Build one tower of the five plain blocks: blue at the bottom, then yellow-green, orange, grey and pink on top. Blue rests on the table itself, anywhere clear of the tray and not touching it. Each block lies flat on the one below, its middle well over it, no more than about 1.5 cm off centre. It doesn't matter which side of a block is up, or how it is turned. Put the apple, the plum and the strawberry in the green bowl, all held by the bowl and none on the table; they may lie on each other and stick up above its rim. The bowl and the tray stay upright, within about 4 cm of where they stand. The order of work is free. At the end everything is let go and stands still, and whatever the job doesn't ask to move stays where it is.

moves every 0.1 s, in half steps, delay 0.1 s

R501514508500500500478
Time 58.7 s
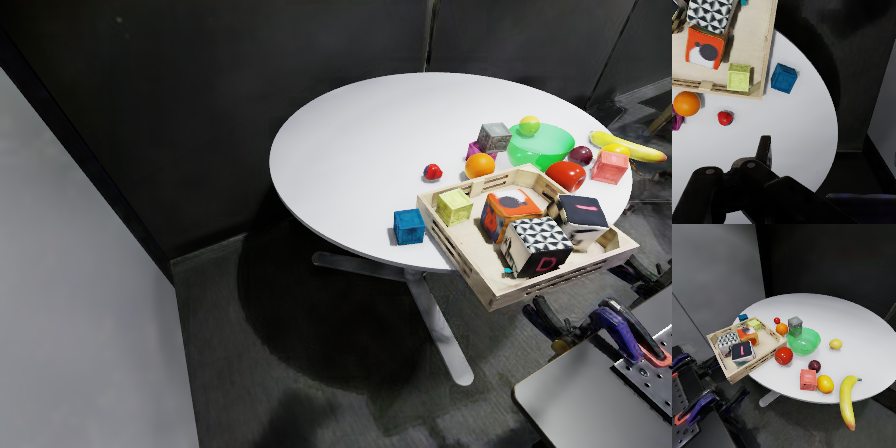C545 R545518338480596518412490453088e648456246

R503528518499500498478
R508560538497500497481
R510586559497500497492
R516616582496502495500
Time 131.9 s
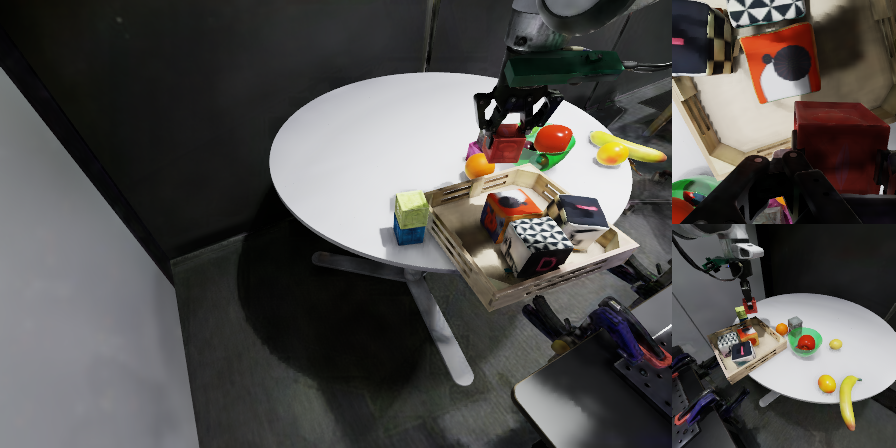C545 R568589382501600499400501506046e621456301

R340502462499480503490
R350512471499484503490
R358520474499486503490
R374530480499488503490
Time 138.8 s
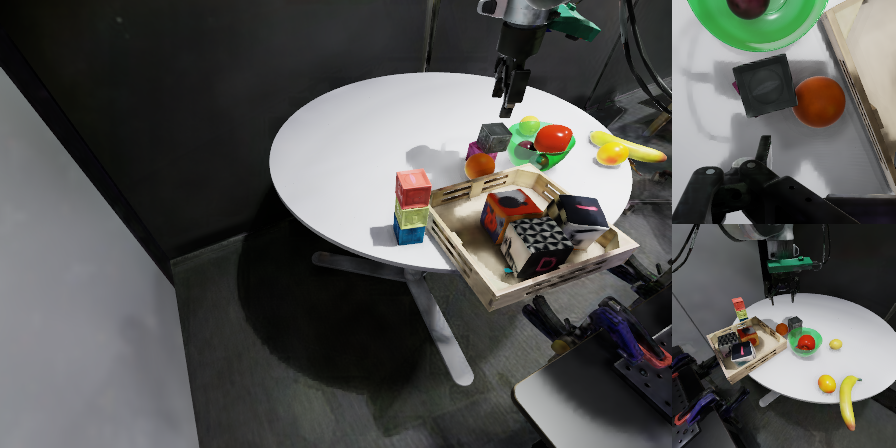C545 R584591420501600501488501401088e625467324

R540560572496460502500
R519554550496472502500
R507548536496482502500
R497534529498488501500
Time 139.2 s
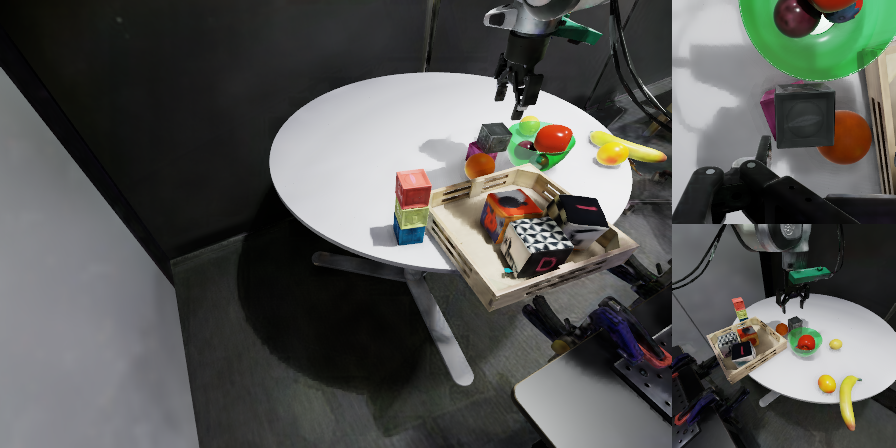C545 R591598428501600500507500400088e628473331

R495524524499492503500
R497516523
R499512522
R501512522
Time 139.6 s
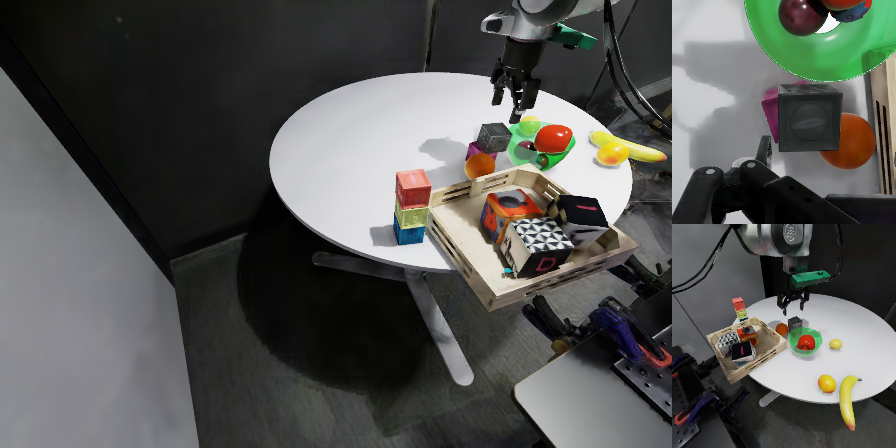C545 R590600428501600500509500400088e628475333

R501512522
R502514519
R501512513
R501508506
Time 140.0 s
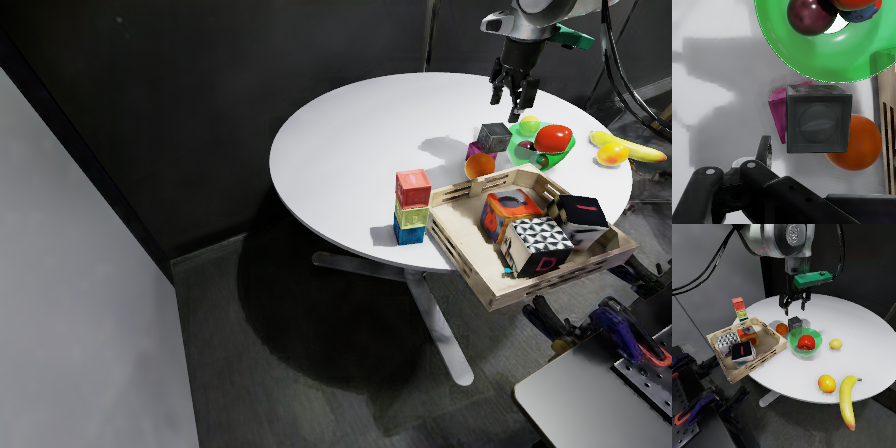C545 R590601430500600500511500401088e629476334

hold
R499498498
R498494496
R500494496
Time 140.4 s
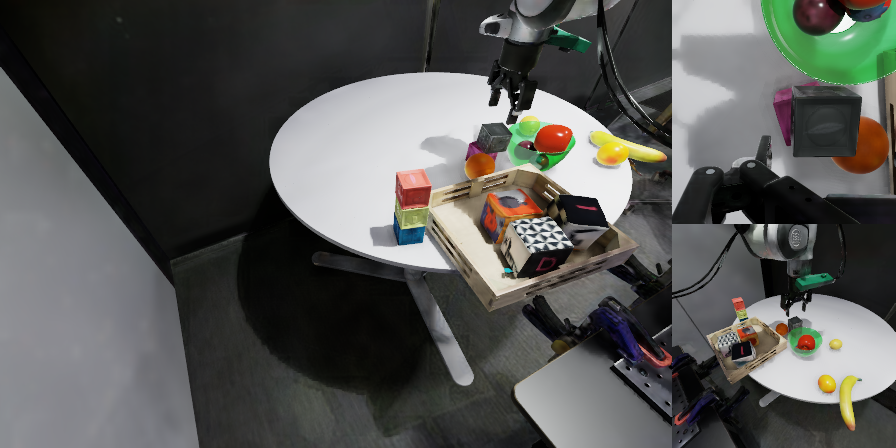C545 R590602432499600500511500401088e629477335

R502496495
R504496494
R504496494
R503496497
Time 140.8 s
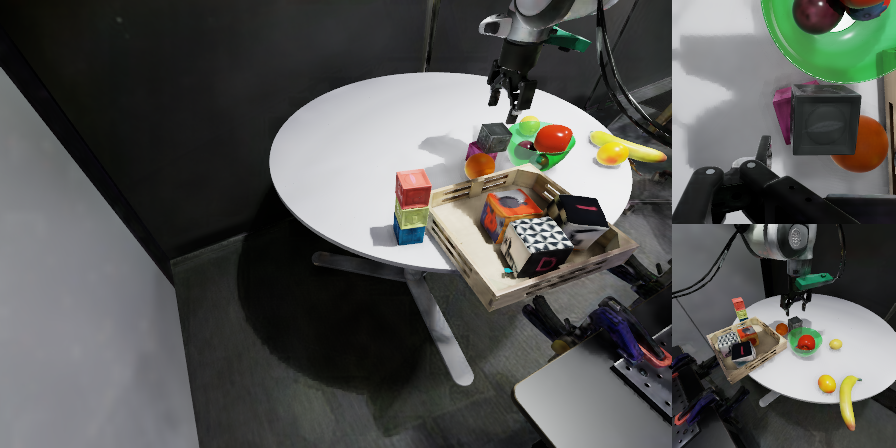C545 R590602431499600499511499401088e629477335

R503496497
R503496497
R503496497
R503496497
R503498497
R503498497
R502500495
R502502495
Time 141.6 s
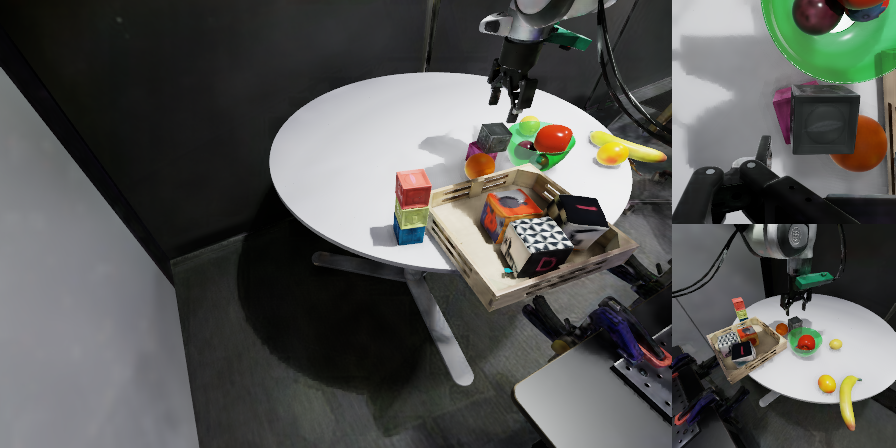C545 R590601431500600499511499401088e629477335

R503502497
hold
hold
hold
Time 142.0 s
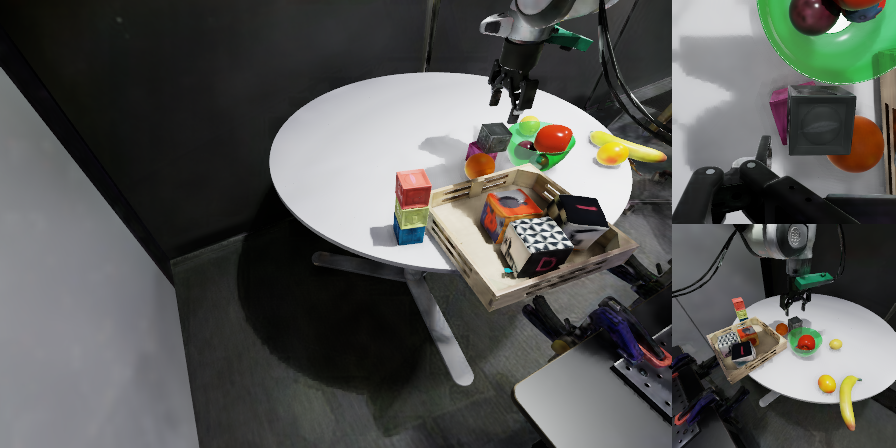C545 R590602431500600499511499401088e629477335

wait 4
R497516503
R495530504
R495554504500498500500
R493574509
